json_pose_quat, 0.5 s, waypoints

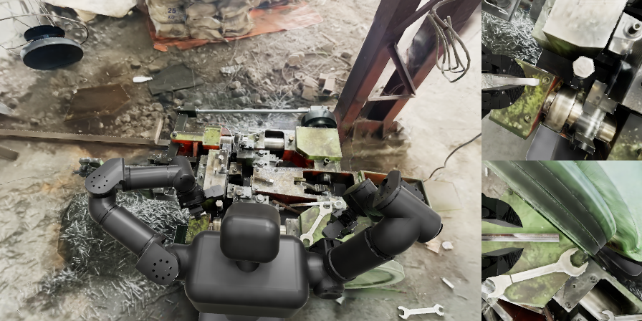R 222 -360 64, 0 1 -100, 76 65 0, 32. L 269 224 15, 2 0 -100, -91 -40 -1, 11. Camera -179 20 1173, 55 2 -84, 6 -100 1
{"right": {"position": [0.222, -0.360, 0.064], "rotation": [0.003, -0.415, -0.910, -0.002], "gripper": 0.032}, "left": {"position": [0.269, 0.224, 0.015], "rotation": [0.004, -0.838, 0.546, -0.006], "gripper": 0.011}}

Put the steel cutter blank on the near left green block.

{"right": {"position": [0.222, -0.359, 0.064], "gripper": 0.033}, "left": {"position": [0.261, 0.227, -0.017], "rotation": [-0.002, -0.844, 0.536, -0.002], "gripper": 0.027}}
